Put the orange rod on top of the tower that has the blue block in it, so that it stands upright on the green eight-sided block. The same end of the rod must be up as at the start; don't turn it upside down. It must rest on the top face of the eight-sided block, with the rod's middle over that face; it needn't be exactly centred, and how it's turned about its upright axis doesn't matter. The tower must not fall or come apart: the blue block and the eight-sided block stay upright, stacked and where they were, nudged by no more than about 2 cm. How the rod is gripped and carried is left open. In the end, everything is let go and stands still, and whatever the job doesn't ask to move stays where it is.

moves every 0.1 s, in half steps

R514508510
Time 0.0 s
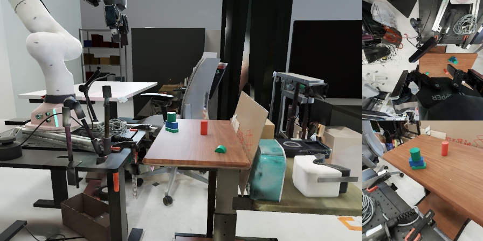C513 R455487464512599496507503600088e342409525

R528516519
R555530537
R581540553500502500500
R604554569502504502500
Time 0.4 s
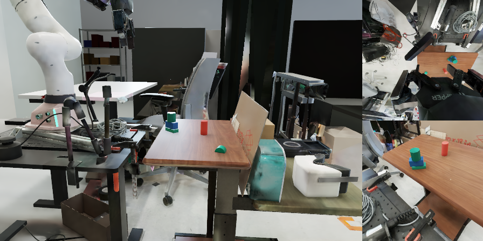C513 R461490469512599495506504600088e346407524

R619562576503504506500
R626568577503506508500
R631568574503506508500
R635568571506508509500
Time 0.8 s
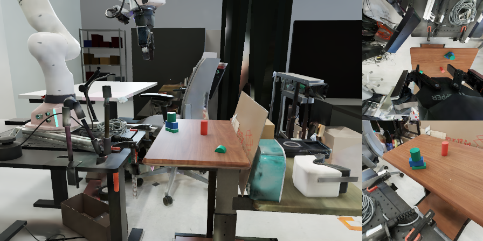C513 R477501482508600497507503600088e361404521

R637568571506508509500
R637570571506508509500
R639574571506508509500
R637578571503508508500
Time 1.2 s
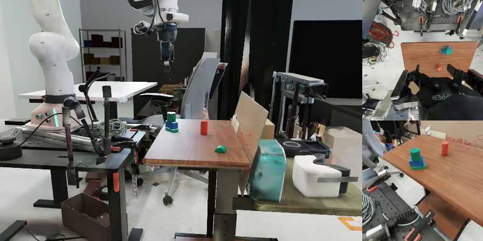C513 R494511493503600499509501600088e382403519

R634582569503508508500
R632590568503508506500
R628596566503506504500
R621606562502506502500
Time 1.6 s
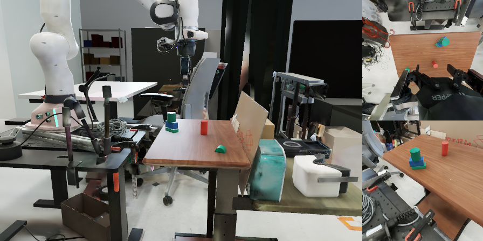C513 R511525504500600499511501599088e403408520

R614614559
R596612548
R580608536
R557588524
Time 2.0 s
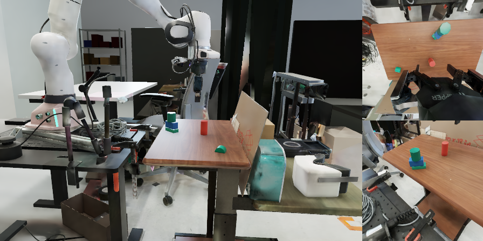C513 R521540510500600499511501599088e418415521

R541570515
R528542509
R522524508
R518508507
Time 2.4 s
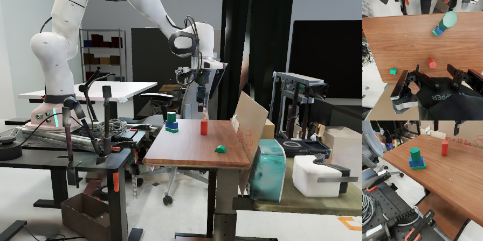C513 R524550511499600499511501599088e425420521

R516500507
R514498508
R512498508
R509500506
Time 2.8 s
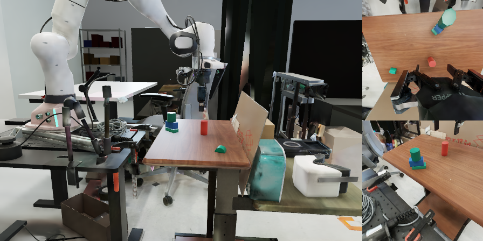C513 R526549512500600500512500599088e425421521

R505502505
R503502504
hold
hold
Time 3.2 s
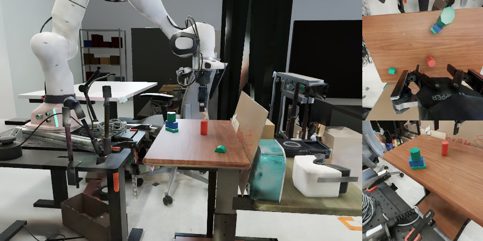C513 R526550512500600500513500599088e426421521

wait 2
R504516501
R509532503
R513550504
R513564504
R511570502
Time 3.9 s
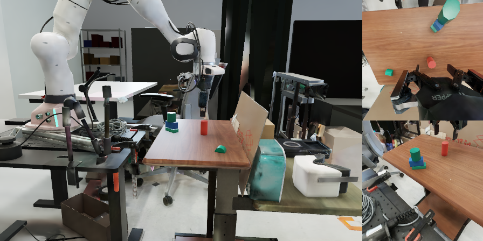C513 R527555513500600500513500599088e428424522

R509572503
R506558501
R506544499
R506526499
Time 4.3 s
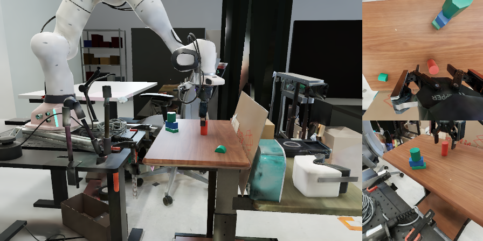C513 R528565513500600500513500599088e434429522

R504516499
R504508499
R502504500
R502502500500498500460
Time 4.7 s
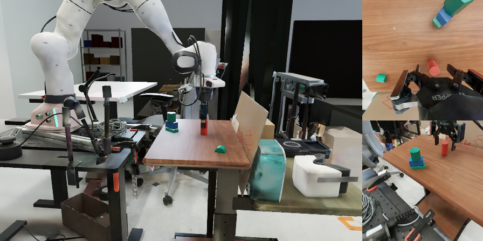C513 R528567513500600500513500599086e435430522

R500500500500498500460
R500500500500498500460
R500500498500500500460
R500500498500500500460
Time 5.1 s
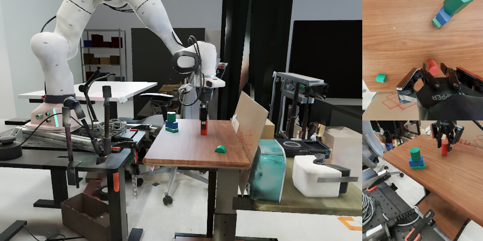C513 R528567513500600500513500599048e435430522

R500500498500500500460
R500500498500500500460
R500500498500500500467
R500500498500500502471
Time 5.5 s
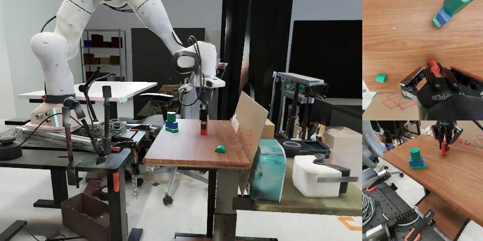C513 R528567513500600500513500599030e435430522

R500500498500500502471
R500500498500500502471
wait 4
R496500501
R496500501
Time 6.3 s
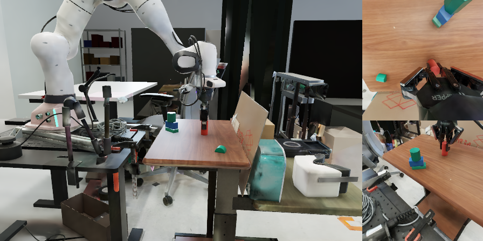C513 R529567513500600500513500599030e435430522

R496500501
hold
hold
hold
R498486500
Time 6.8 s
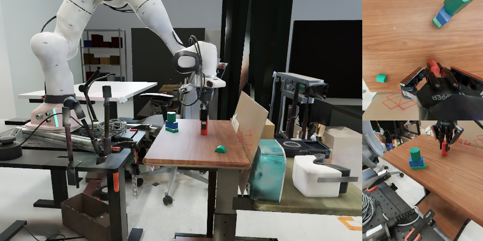C513 R528567513499600500513500599030e435430522

R498474502
R492444503
R487414504
R466382512
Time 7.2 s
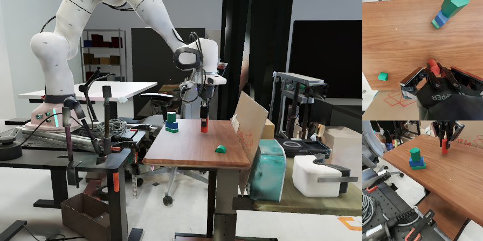C513 R529562513499600501513500599030e432428522

R446360518
R412364528
R382374535
R357404542
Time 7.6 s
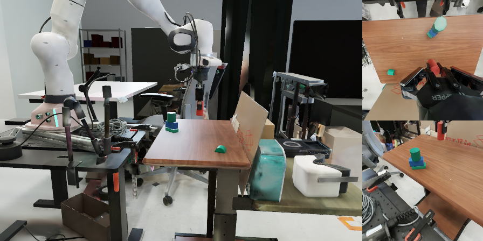C513 R521545516499600502512498599030e421418522

R342428547
R345460542
R355480538
R385494529497502492490
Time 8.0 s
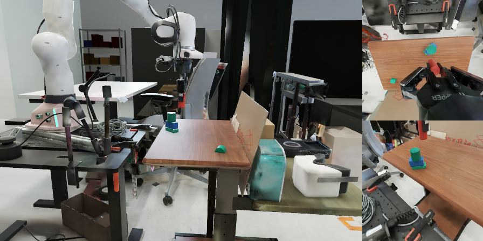C513 R502539523496600502512499599030e405409523

R414502520496502491490
R441502513496502491490
R461500507496502491490
R478496504496502491490
